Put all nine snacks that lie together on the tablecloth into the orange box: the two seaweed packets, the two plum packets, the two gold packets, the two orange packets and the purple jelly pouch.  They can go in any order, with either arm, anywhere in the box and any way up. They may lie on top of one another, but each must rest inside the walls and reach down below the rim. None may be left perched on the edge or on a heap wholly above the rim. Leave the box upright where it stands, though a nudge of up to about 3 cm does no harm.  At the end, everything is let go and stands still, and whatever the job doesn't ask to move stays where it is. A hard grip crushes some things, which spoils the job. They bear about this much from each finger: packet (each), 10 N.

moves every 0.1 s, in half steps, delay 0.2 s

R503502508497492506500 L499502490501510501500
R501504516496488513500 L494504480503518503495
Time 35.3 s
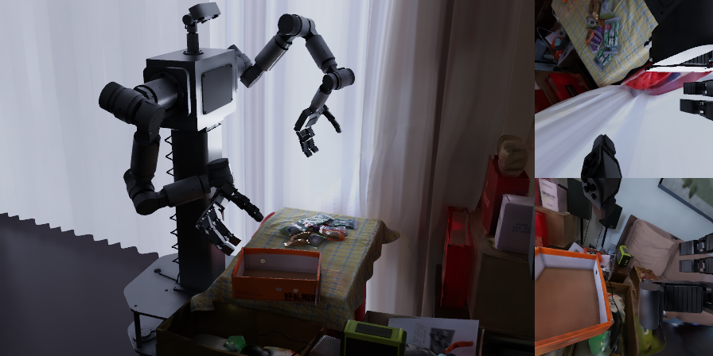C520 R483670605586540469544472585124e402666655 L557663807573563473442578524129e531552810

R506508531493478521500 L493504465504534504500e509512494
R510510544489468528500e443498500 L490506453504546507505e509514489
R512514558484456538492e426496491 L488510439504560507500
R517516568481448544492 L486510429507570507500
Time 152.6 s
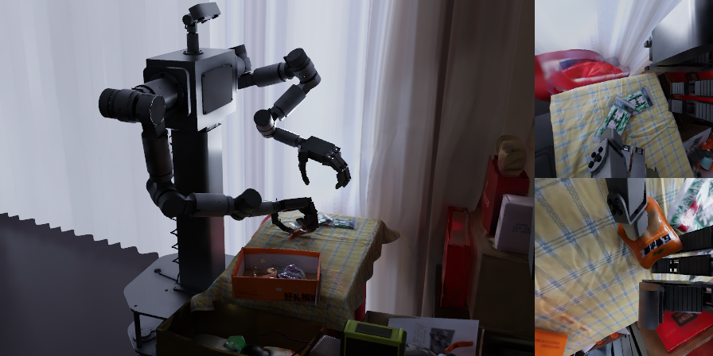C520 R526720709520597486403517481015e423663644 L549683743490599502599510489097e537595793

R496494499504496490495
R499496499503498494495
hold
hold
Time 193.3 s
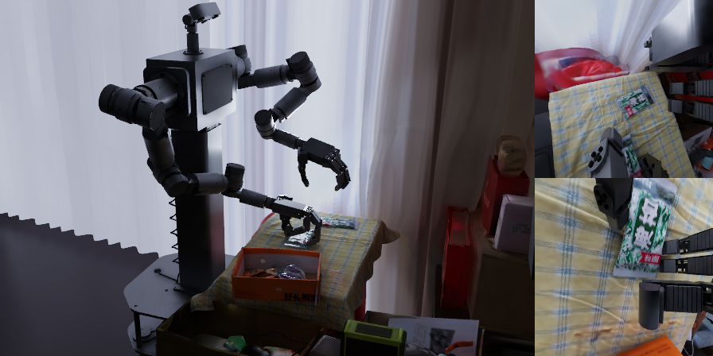C520 R526721703503600505426499567066e423657672 L548684742490599502599510489096e538599796

hold
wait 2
R500496500
R500492500
R500490500
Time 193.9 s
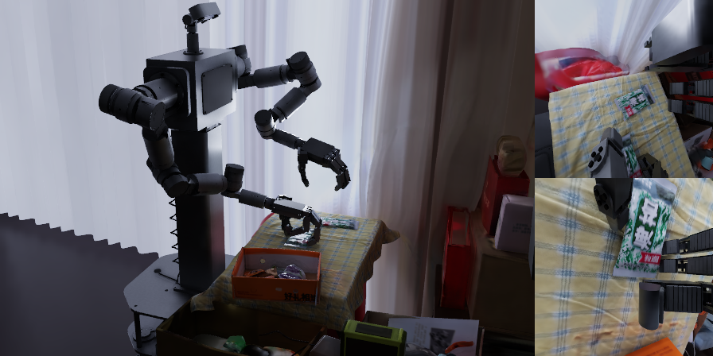C520 R525721703504600505426499567066e423658672 L548684742490599502599510489096e538599796

R500490500
R500494500
hold
hold
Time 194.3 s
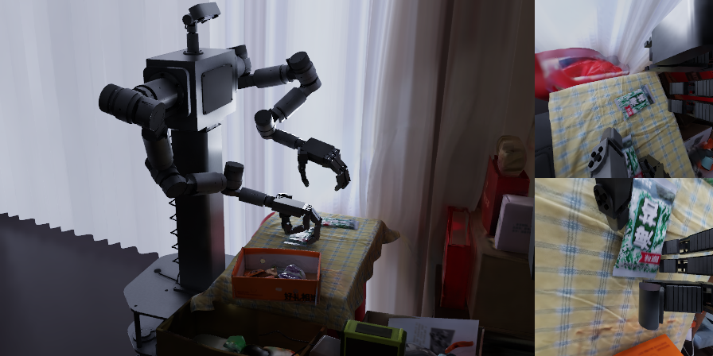C520 R525719703504600506426499567066e421658672 L548684742490599502599510489096e538599796

hold
R496488493
R494474486500498500500
R490454476501496501500
R486440466
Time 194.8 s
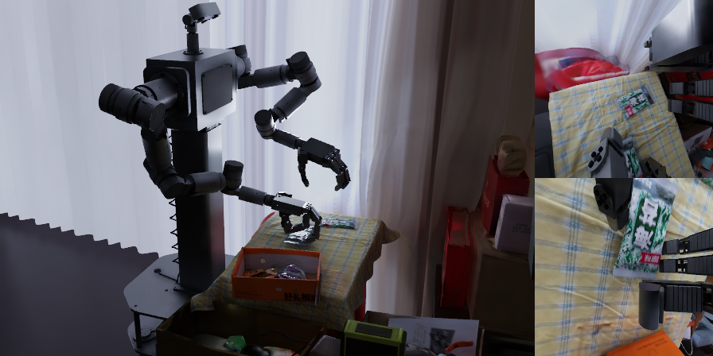C520 R525716701504600505425499566066e418659670 L548684742490599502599510489096e538599796

R480426455501496501500
R476416445500494503500e438510491
R471426431503494503500e442510479
R469440418503494503500
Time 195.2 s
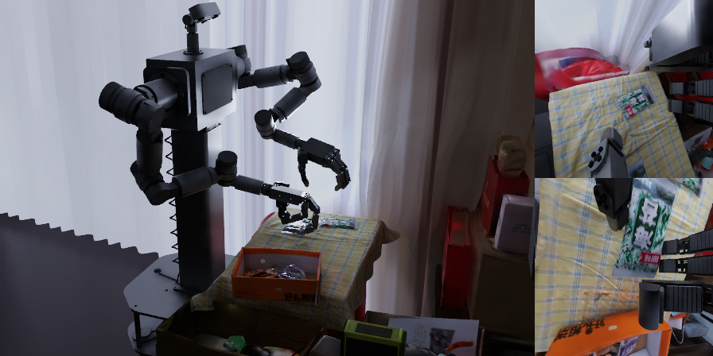C520 R520698689501600503422499563066e406663663 L548684742490599502599510489096e538599796

R464464407501492504500
R461480401500490503500
R461496395499490504500
R461504395497490506500
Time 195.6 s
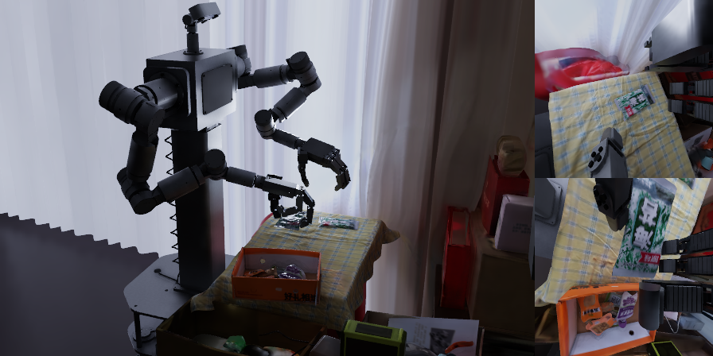C520 R514691672499600504419497559066e399665650 L548684742490599502599510489096e538599796

R462504394497490506500
R462504394499490504500
R462506394497488503500
R459506394496488504500
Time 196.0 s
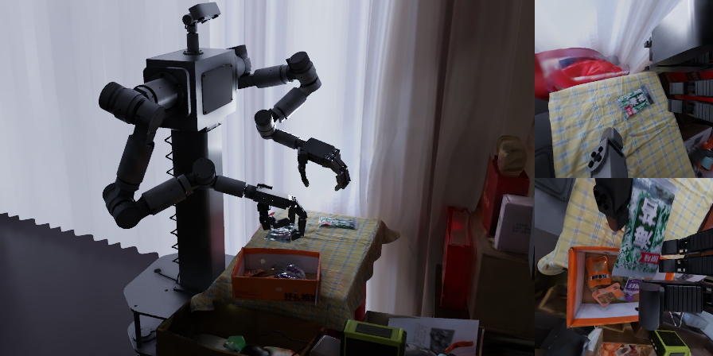C520 R506692649495600502416494553066e393662622 L548684742490599502599510489096e538599796

R465510408496494504500e469434390
R471516422e469444426
R479514442
R486512460
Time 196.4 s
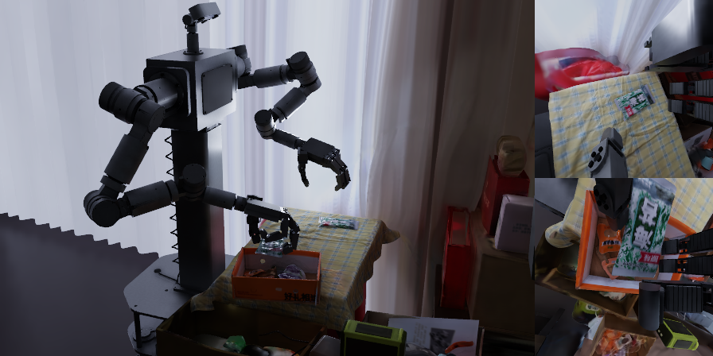C520 R498694628493600500413494550065e386651600 L548684742490599502599510489096e538599796

R492508483
R497502494
hold
hold
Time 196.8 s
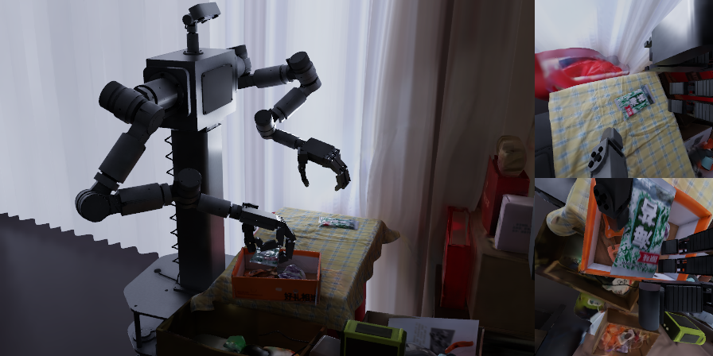C520 R497696624493600500413494549065e384648597 L548684742490599502599510489096e538599796

hold
R503514503
R506530506
R504538504
R501538501
R500532500
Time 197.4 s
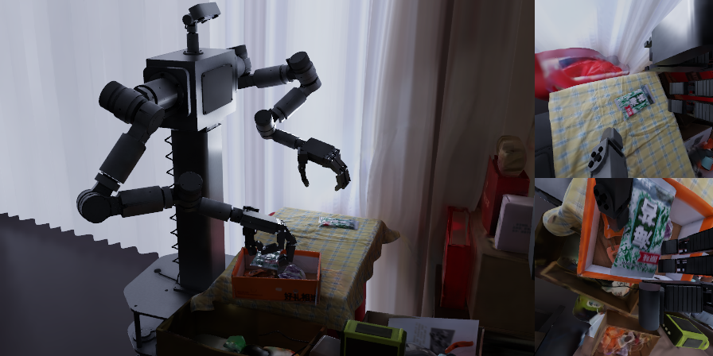C520 R497701625493600500413493549065e383650599 L548684742490599502599510489096e538599796

R500526500
R500516500
R500508500
R500504500500500500527
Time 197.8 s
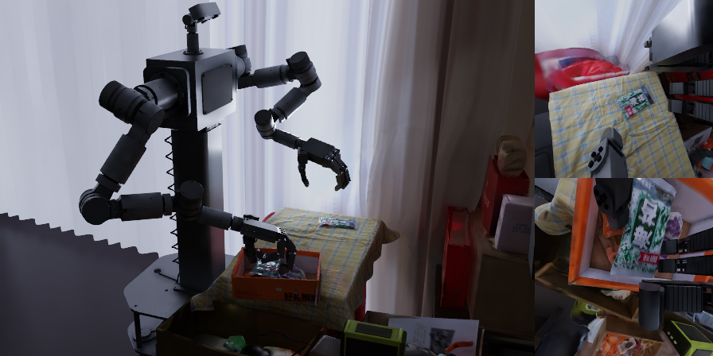C520 R497707625492600500413493549065e382652603 L548684742490599502599510489096e538599796

R500502500500500500527
R500500500500500500511
hold
hold
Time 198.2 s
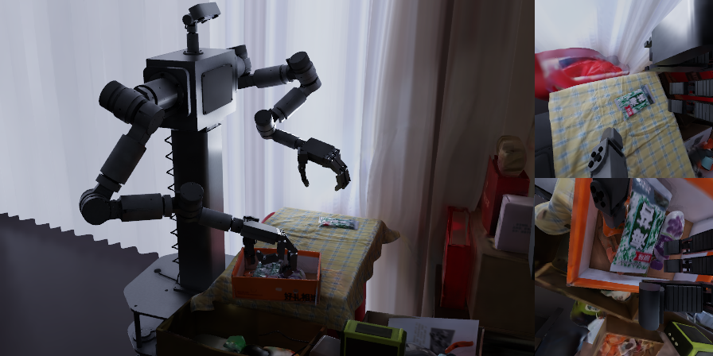C520 R497707625493600500413493549080e382652603 L548684742490599502599510489096e538599796

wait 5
R500486500
R499474501
R500458500
R500444500
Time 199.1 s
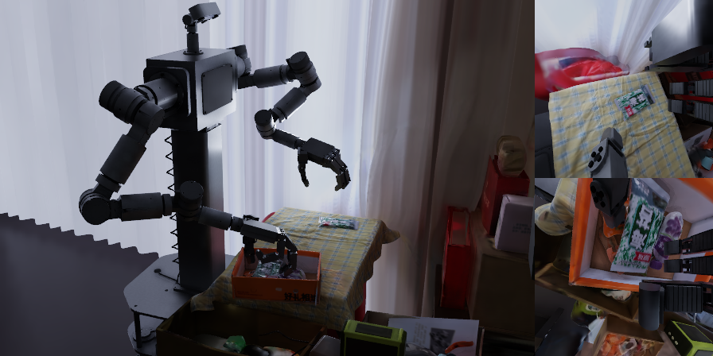C520 R497704625493600500413493549080e383651601 L548684742490599502599510489096e538599796

R500452500
R500466500
R500482500
R500494500
